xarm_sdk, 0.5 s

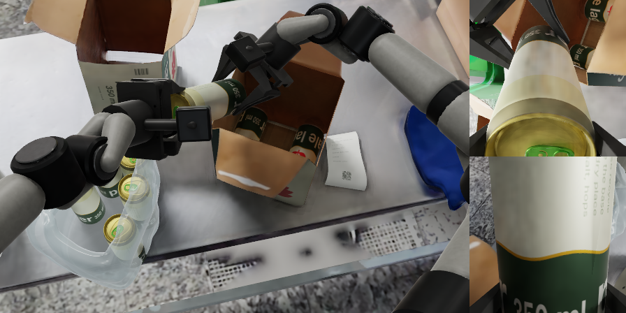R 479 -55 314, -25 75 -62, 88 44 18, 56. L 428 26 383, 45 -61 -65, -76 11 -64, 56. Camera -8 40 1100, 43 -10 -90, -22 -98 0
right.set_servo_cartesian([479.3, -55.5, 313.6, 163.5, -50.1, 129.3])
right.set_gripper_position(528)
left.set_servo_cartesian([428.5, 26.1, 383.0, -135.4, -24.6, -120.5])
left.set_gripper_position(529)

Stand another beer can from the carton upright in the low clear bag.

right.set_servo_cartesian([477.7, -54.5, 313.9, 163.4, -50.1, 129.6])
right.set_gripper_position(739)
left.set_servo_cartesian([429.4, 27.2, 381.4, -135.3, -23.9, -120.6])
left.set_gripper_position(424)
